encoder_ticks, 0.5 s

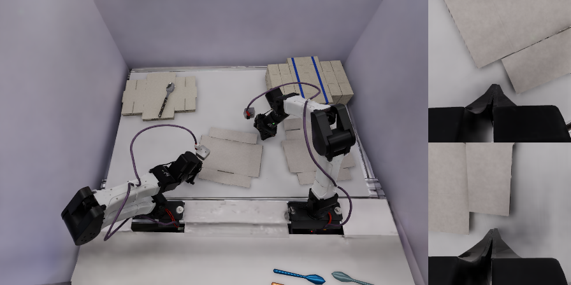R joints 20 114 75 -45 -29 -55, 323 -130 24, -7 49 -87, 96 -19 -19, 0. L joints -50 48 14 -17 -13 -9, 158 170 27, 56 -32 -76, -56 -82 -7, 0. Camera -195 47 964, 46 4 -88, 1 -100 -4
2272,3344,2907,1536,1722,1422,0,1482,2598,2212,1853,1898,1945,0

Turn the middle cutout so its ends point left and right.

2274,3330,2900,1537,1726,1426,0,1486,2594,2215,1853,1898,1953,0
